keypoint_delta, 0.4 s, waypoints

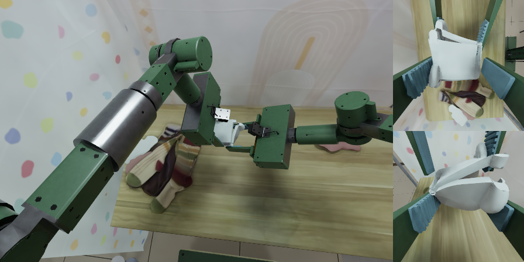R 36 602 269, -83 50 23, 27 0 96, 61. L -3 571 278, 33 94 -5, -19 1 -98, 70. Camera 817, -10 89 44, 99 12 0

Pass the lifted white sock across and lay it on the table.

R499499501502500503499500494 L500500501498499482502501514
